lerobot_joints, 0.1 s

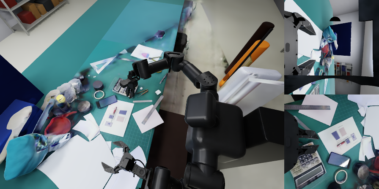R joints -74 -56 70 -102 -32 70 54, 519 -247 67, 12 25 -96, 88 -47 -2, 26. L joints 6 8 13 -156 13 69 -10, 485 233 212, 96 -14 -25, -15 -99 0, 108. Camera 250 319 1037, 15 -53 -84, -96 -28 1
{"right_j1.pos": -73.7, "right_j2.pos": -55.6, "right_j3.pos": 70.0, "right_j4.pos": -101.9, "right_j5.pos": -32.1, "right_j6.pos": 70.4, "right_j7.pos": 54.0, "right_grip.pos": 24, "left_j1.pos": 5.8, "left_j2.pos": 8.3, "left_j3.pos": 13.5, "left_j4.pos": -156.0, "left_j5.pos": 13.3, "left_j6.pos": 68.8, "left_j7.pos": -9.6, "left_grip.pos": 100}

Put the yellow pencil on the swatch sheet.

{"right_j1.pos": -65.0, "right_j2.pos": -63.7, "right_j3.pos": 57.5, "right_j4.pos": -109.8, "right_j5.pos": -43.7, "right_j6.pos": 81.7, "right_j7.pos": 40.6, "right_grip.pos": 25, "left_j1.pos": 5.8, "left_j2.pos": 8.3, "left_j3.pos": 13.5, "left_j4.pos": -156.0, "left_j5.pos": 13.3, "left_j6.pos": 68.8, "left_j7.pos": -9.6, "left_grip.pos": 100}
